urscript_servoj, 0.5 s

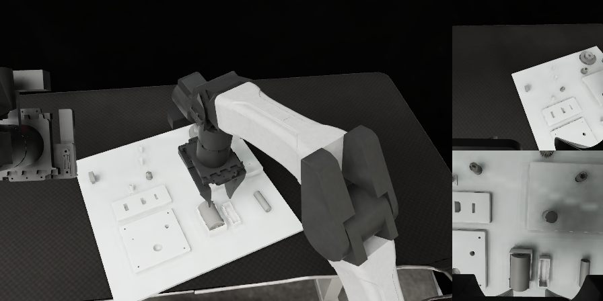R joints 32 126 115 -66 1 8, 368 -17 81, 19 9 -98, 41 -91 -1, 41. L joints 1 73 71 -41 1 1, 341 255 213, 74 0 -68, 0 -100 0, 74. Camera -114 1 711, 69 -4 -72, -6 -100 0
servoj([0.5602, 2.2019, 2.0007, -1.1600, 0.0162, 0.1352]) # right
rq_move(113) # right
servoj([0.0159, 1.2785, 1.2449, -0.7089, 0.0099, 0.0182]) # left
rq_move(0) # left

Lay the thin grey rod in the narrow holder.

servoj([0.4003, 2.2922, 2.1726, -1.3385, -0.0037, -0.0614]) # right
rq_move(111) # right
